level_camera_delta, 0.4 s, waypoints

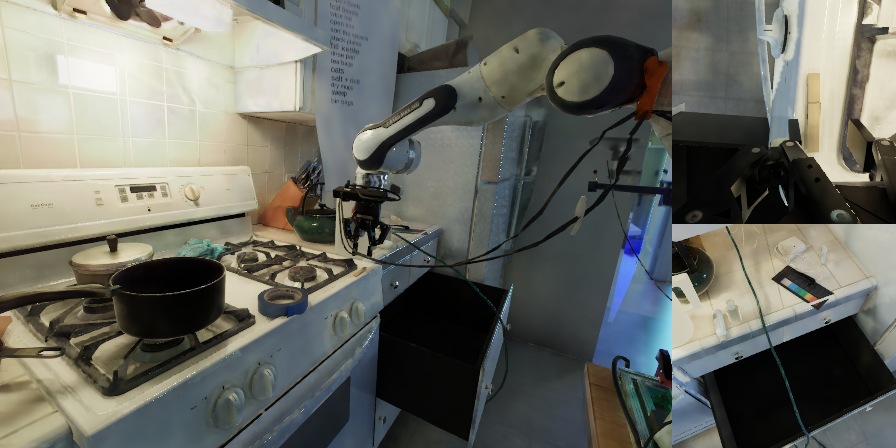R 87 266 865, -6 99 -10, -88 0 48, 40. Camera 328, 1 21 98, 100 -5 0

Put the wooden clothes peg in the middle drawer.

R501544498501496500501
